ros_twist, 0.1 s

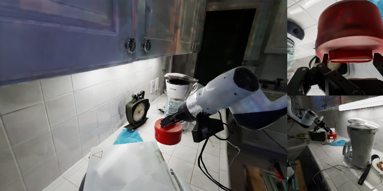R 549 29 209, 59 -38 -71, 53 85 -1, 74. Camera 435 564 523, 38 -86 -34, -91 -41 3

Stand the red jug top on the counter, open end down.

twist: {linear: {x: -0.010, y: -0.067, z: -0.233}, angular: {x: 0.00, y: 0.00, z: -0.19}}
gripper: {position: 0.034}
